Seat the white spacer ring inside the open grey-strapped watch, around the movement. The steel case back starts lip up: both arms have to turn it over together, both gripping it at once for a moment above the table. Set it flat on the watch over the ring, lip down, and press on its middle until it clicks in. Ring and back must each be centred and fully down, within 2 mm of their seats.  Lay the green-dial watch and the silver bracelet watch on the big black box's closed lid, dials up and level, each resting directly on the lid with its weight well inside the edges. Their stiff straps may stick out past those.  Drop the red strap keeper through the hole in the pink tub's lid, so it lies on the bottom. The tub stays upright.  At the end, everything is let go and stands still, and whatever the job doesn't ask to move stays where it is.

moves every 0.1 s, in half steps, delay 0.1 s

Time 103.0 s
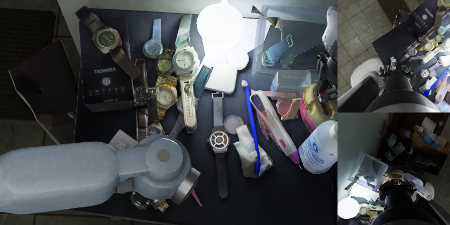C572 R577748338503599490531490405018e624652273 L489767296493600506558499581061e408669277

R508532501 L494540499
R500518500e492520497 L500520498500498500462e504518483
R502510498e493516495 L499508496500498500462e502514488
R498504500 L502500498498498500473
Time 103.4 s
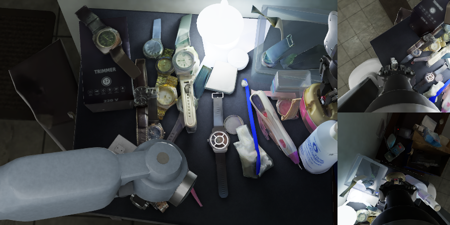C572 R579752339503599490529490405018e623655272 L488774295493600505558500582042e409673274

L500498500500500500490
L500500500500500500490
L498500500500500500490
R500502500500500500509
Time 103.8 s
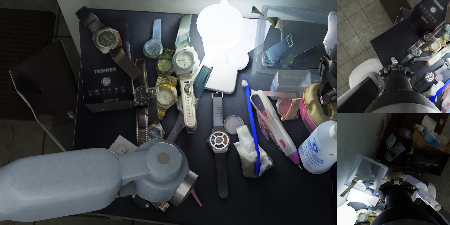C572 R579752339503599490529490405018e622656272 L488774295493600505557500582033e409673274

R500502498500500500509
R500500500500500500507
hold
hold
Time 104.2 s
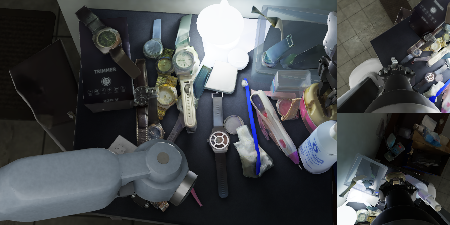C572 R579753338503599490529490405026e622656272 L488774295493600505557500582033e409673274

hold
hold
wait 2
R488468498500502500484 L498464502
R473438494500504500484 L499428506
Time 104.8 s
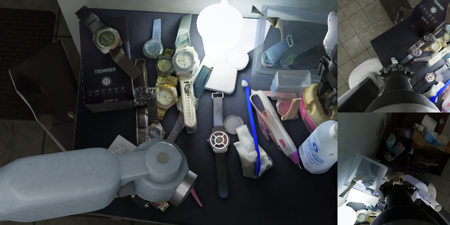C572 R578751338504599489528488405022e622656273 L487772295492600505557501582033e408671275

R420456489507506503489 L490406542502494498490
R376494479508510503500 L478400570502488498490
R352516467507508503500 L462412600504482499490e473460512
R354518466507508503500e440554521 L459426609504480499490e481466509
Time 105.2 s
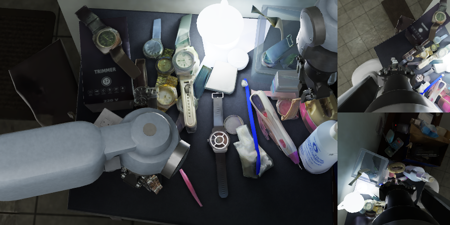C572 R561746336502600494521493403011e619658275 L484755305492600504553500585033e404664278

R375540475507510503500e435562513 L448450615504478499490
R384564480505512503500 L445462625504478499490
R435580495504510501500 L443486623502478500490
R472588502502508502500 L443500625504478499490
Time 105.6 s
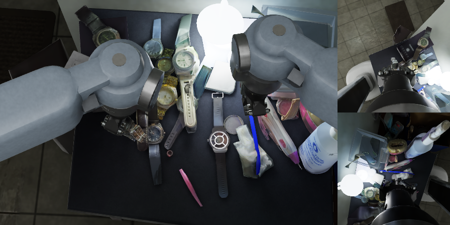C572 R534757333499600500514500401011e606669278 L473745331493600506539498592033e402659280

R502568502500506498500 L454510602502480500490
R502542498 L462510584502484500490
R500518500e492516489 L476508556502490500490
R501510496e496512488 L483506537500492500490e513510504
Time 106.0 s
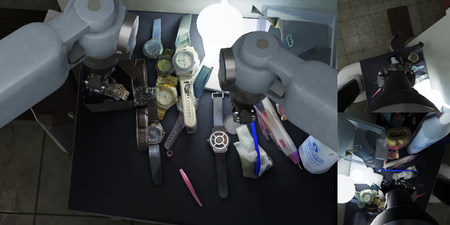C572 R535766334500600500511500401011e601674276 L465746347492600506530496595033e404658283

R499502496 L496502517
L499502504
hold
hold
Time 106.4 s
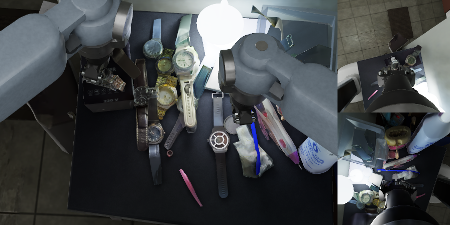C572 R535767333500600500511500401011e601676275 L464747350493600506527496596033e406659283

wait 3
R503522504 L500518498
R505542509 L500536498
R505544503 L500536498
R502534500 L498524498
R500522500 L498512500
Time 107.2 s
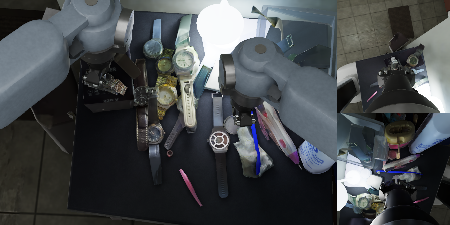C572 R535774334500600500512500401011e599678274 L464752350493600506527496596033e407661283

R500516500e492514487 L500506500
R498508502e494512489 L500502500502502502520
R498504498 L500502500502502502520
R499504496 L502502498500500500516
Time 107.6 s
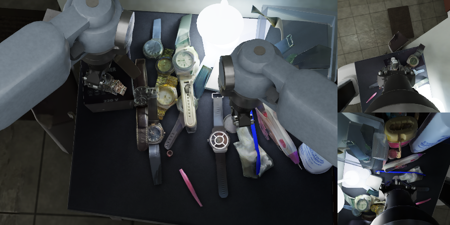C572 R535776335500600500511500401011e597680273 L464753350492599507527496596042e407662283

R499504496 L500502500500500500505
R499504496
R501504496
R499504496
R501504506
R502504516
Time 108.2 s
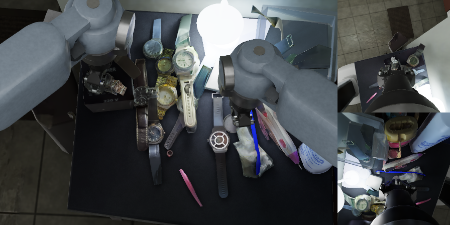C572 R535776335500600500511500401010e597680273 L464753350492599507528496596052e407661283

R505504523 L500476500
R508504527 L500452500
R510504527 L500442502
R511504523 L503446504
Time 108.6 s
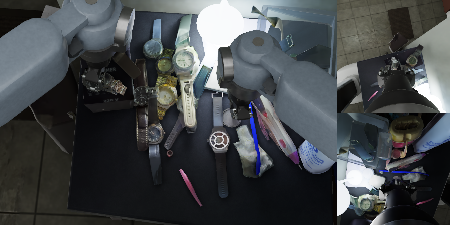C572 R535776339499600499512499401010e595679275 L464748350492599506528496596052e406660283

R510504513 L502462502
R509504507 L502472502
R508480501502500500540 L500486500
R508456497502500500540 L500492502
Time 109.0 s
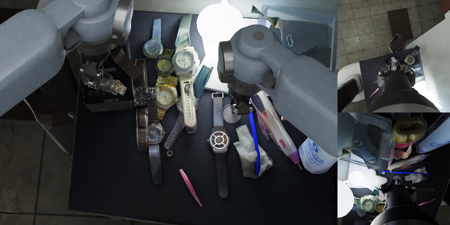C572 R536775341500600499511499401021e594678277 L464741350492599507528496596052e404657284

R502454498502500500530
R492464503502500502512
R498482502
R503492504
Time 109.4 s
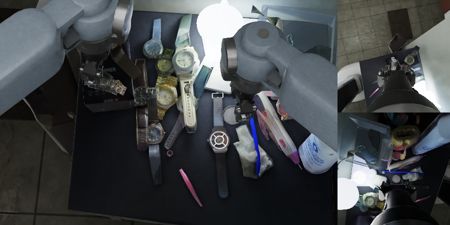C572 R536769339500600499511499401051e597677277 L464741350492599507528496596052e404657284

R501494504
R499494504
R501494504
R501494504
R500496502
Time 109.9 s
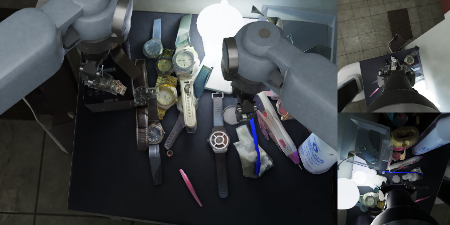C572 R536769340500600500511500401051e598677276 L464741350492599507528496596052e404657284

hold
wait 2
R493518495
R486536490
R488540490
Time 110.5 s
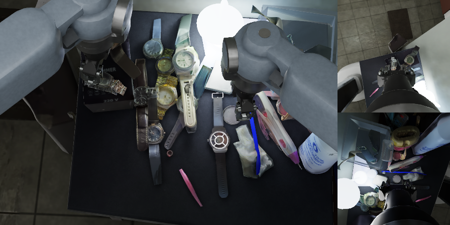C572 R535770340499600500511500401051e597677276 L464741350492599507528496596052e404657284

R497534494
R502524500
R499518496
R500510498
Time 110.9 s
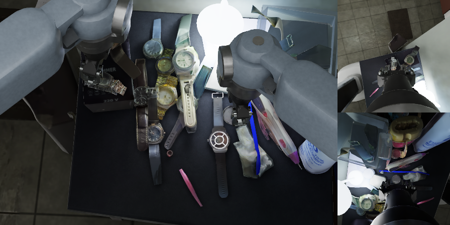C572 R534775339499600500510500401051e595679275 L464741350492599507528496596052e404657284

R498506498
R498504498500498498489
R498504498500498498489
R500504500500498500492
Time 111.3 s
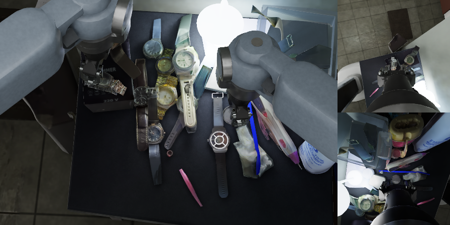C572 R534776339500600500511500401046e594679275 L464741350492599507528496596052e404657284

hold
hold
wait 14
R504498499 L505488493508504487500
R506494501 L510476486518510473500
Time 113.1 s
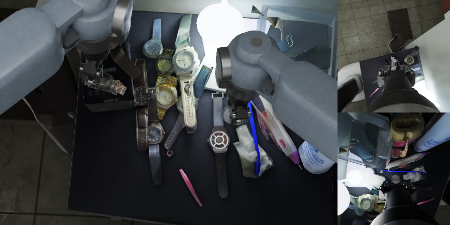C572 R534776339499600500512500401043e595679275 L465739350496600509528492596052e400657279

R506482501 L513466476529514460500
R502468500 L524458468531518451500
R492458501 L521454463533518451500e428522349
R488458500503498506500 L523452464535518450500e446518350
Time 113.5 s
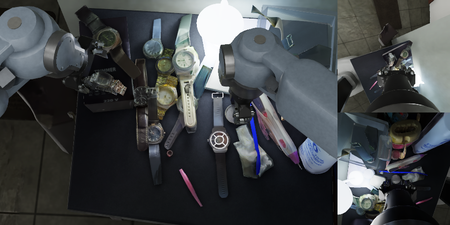C572 R535773338500600499511499401043e596678275 L467732347525593527531465589052e387657260

R473448496506494515500 L523458460533518449500
R464440491507492521500 L517458463531518451500
R456434490508492525500 L515464462531516451500
R454432490508492525500 L514468460531516449500
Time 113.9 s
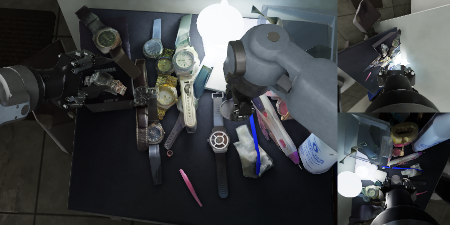C572 R530762338489599503514504401043e601677273 L472721341561566543523433571052e379659233

R456432492508490525500 L510478458534510453500
R454432490508490525500e513516466 L506482461536504454500e522532426
R458434490508492525500e506520461 L513486452536506452500e539558434
R456436486508492525500 L512486458535502450500
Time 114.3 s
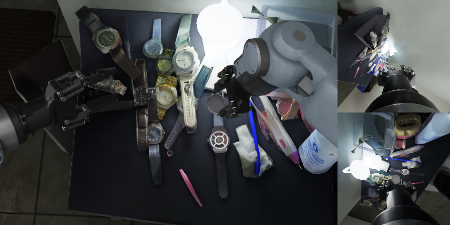C572 R522749336472596507518512402043e606678267 L477712333583526549500411547052e379661219

R458434490508492525500 L513492466536502452500
R460432490508492525500 L522494469536506454500
R462432489509492523500e493522467 L525490478540508452500e527538605
R460434490509490523500e485530466 L531492488541508450500e561574600
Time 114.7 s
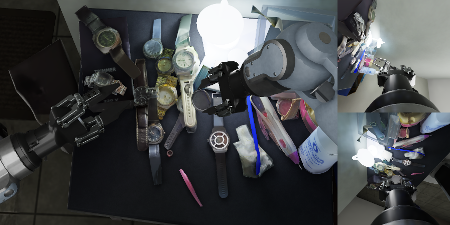C572 R513735334453588510520522405043e607681261 L481706326585478547466408519052e385669226

R454434486508490525500 L532498497534506459500e577582584
R458432488508492525500 L527506508526504468500
R458432490508492525500 L514508512516500482500
R460434490508492525500e468532472 L508510511509500491500
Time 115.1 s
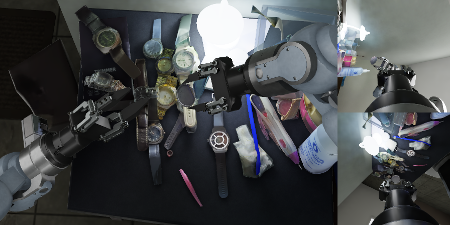C572 R505724332440579511522529407043e605685256 L487704326578450537445416503052e396680239

R458434490508492525500e457540470 L501506504e508500529
R456432486508492525500 L502506502e497490525
R462432489507492523500 L501506496
R462434489509492523500e459526484 L500504498
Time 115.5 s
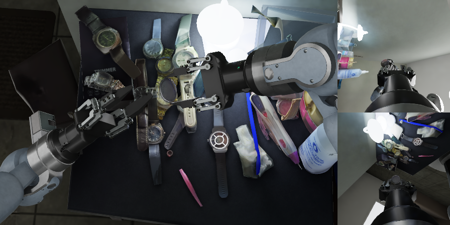C572 R497711330426567511521537410043e600690251 L488705327577446535443418500052e399682244

R471450492507494517500e455528482
R479466493504496512500
R492482499503498506500 Le494490513
R495490497 Le494490513
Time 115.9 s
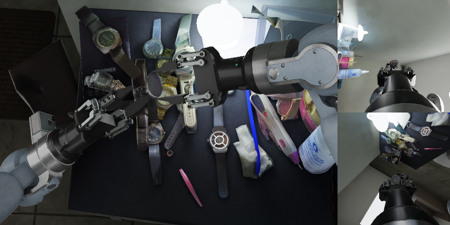C572 R492703329420558510520543412043e594694249 L488705327577446536443418500052e399681244

R498494498
R498494498
R498494498
R498494498
R498496498
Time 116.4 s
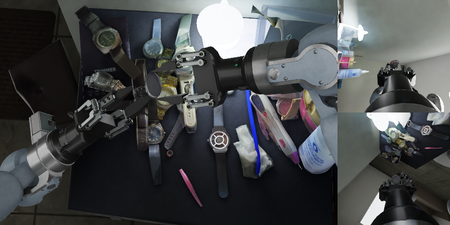C572 R492702329419558510520543412043e594694249 L488705326577447535443418501052e398681246

hold
hold
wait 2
L511494507
L522488511
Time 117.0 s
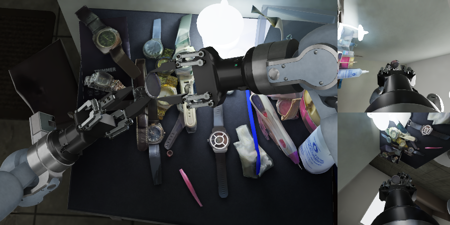C572 R491702328419558510520543412043e594694249 L488705327577447536443418500052e398680246

L526484510
L521484507
L517488506
L515488506
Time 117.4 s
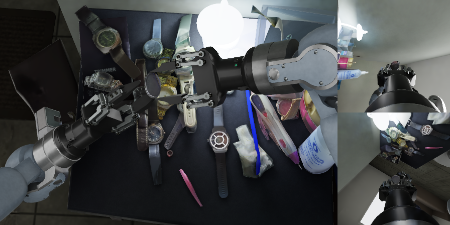C572 R491702328419558510520543412043e594694249 L491703329577447536443418501052e399680247

L511490505e498494512
L506494501e498492512
L504498497500500498487
L502498498498500498487
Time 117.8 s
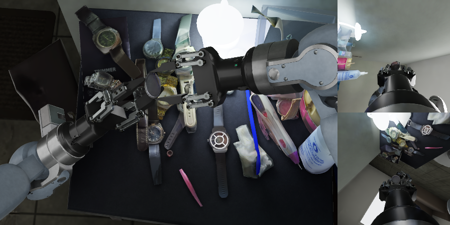C572 R491702328419558510520543412043e594694249 L493702329577447536443418500051e399680248

L502498498500500500491
L504498497
L504500497
hold
L504500497500502500507
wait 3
R500500502500500500517
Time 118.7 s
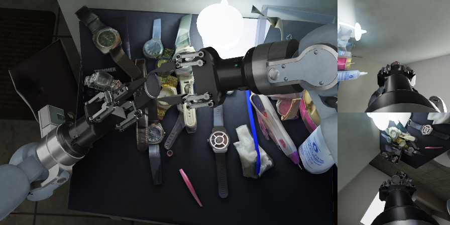C572 R491702328419558510520543412043e594694249 L492702329576447536443418500043e398680248

R500500502500500500517
R500500502500500500513
L496500503
L496500503
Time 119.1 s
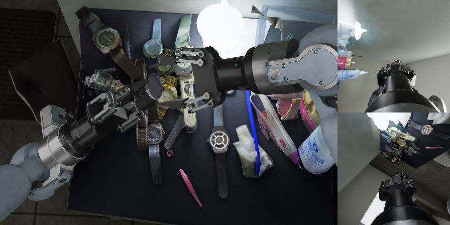C572 R491702328419558510520543412060e594694249 L493702329577446535443418501043e399680248

L496500503
L496500503
hold
R532482495
R562464495
R594494523501494482540 L489520492503500506500
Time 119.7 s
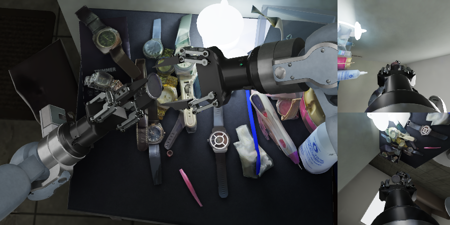C572 R495700328419557509520543412060e596692250 L493702329577446536442418501043e398680249

R603534544501484464540 L477538483506502511500
R608560563500482456532 L492554483517506532500
R604572566500482456514 L512558488529510546500
R604574562498482456505 L522552497533512550500
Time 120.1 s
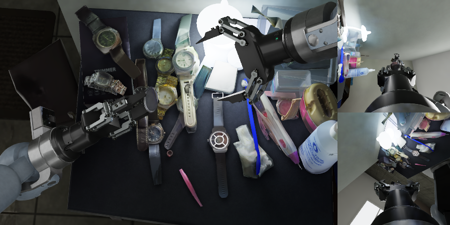C572 R515707337435576502540537416101e606681261 L492710325586456528456410495043e397678250

R602572560496482456500 L527554494532512552500
R586560552497484462500 L529554490532512552500
R573548544495488468500 L533548487531514550500
R551532529497492480500 L535548487531514548500
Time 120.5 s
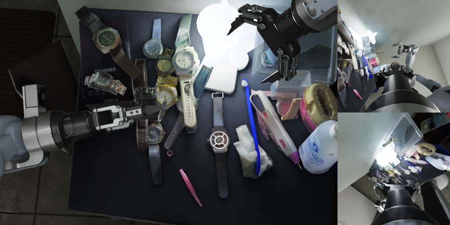C572 R533720348459591496558523422103e612665275 L497723324598489513492404475043e393671254

R535520517498496488500 L533546489531514548500
R517510506497498494500 L535546487531516548500
R506504501 L535544487531516548500
L535544487531514548500
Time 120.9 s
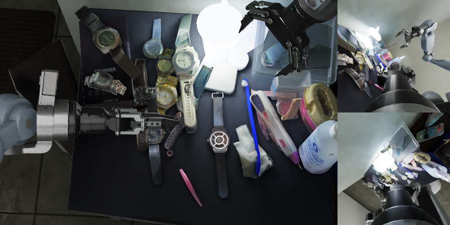C572 R539724351466594494562517424103e612660280 L504737322596529504527417451043e389664257

L536544485533514548500
L538542482531516548500
L538542482531516548500
L542542484531516548500
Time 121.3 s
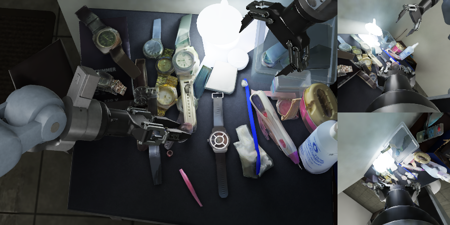C572 R539724351466594494562517424103e612660280 L508748320581559506547442433043e389662261

L544544480531516548500
L540540482531516546500e542508553
L534540483529516544500e551508559
L523534491523514537500
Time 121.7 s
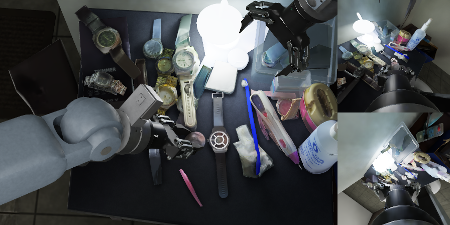C572 R539724351466594494562517424103e612660280 L513759318555582515554478419043e396664268

L517530493518510530500
L506522499513506518500
L508514497508504511500e521484535
L500508500505502505500e510480529
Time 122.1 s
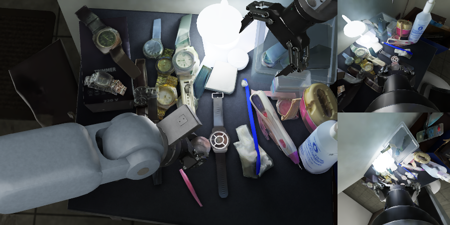C572 R539724351466594494562517424103e612660280 L515765317540589522552498414043e403667275

L505498503
hold
hold
hold
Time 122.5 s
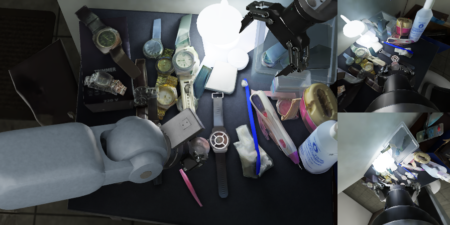C572 R539724351466594494562517424103e612660280 L516765317539589523551500414043e405665279

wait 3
L524510513
L548520525
L555524531
L543526530e557496544
L525524521e542482542
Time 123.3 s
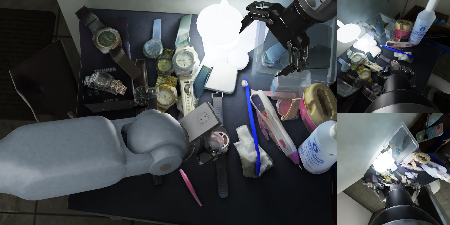C572 R539724351466594494562517424103e612660280 L525769321540589523550499414043e413667282

L507520519
L499520510
L502518502e519484521
L502510498e515482522
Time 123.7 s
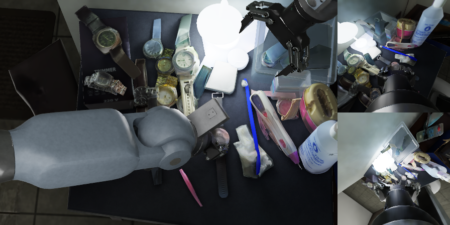C572 R539724351466594494562517424103e612660280 L528773323540589523551499414043e418665288

L497502505
L499500504500500502514
L498502502500500502510
L501500504500500502506
